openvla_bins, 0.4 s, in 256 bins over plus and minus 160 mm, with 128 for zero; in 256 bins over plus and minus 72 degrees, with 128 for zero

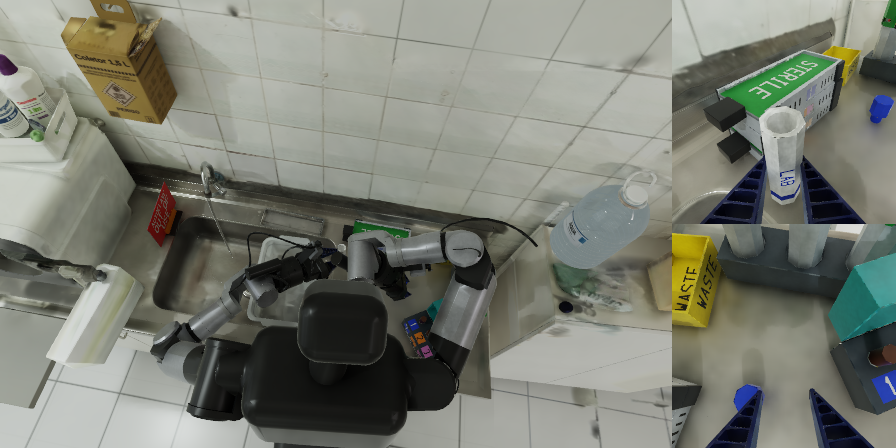R 218 191 1211, 61 34 72, 6 88 -47, 40. L 14 95 1263, 85 -28 45, 48 78 -41, 28. Camera 1239, 1 -47 -88

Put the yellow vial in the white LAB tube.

138 156 97 129 143 165 98 128 128 128 128 128 128 35
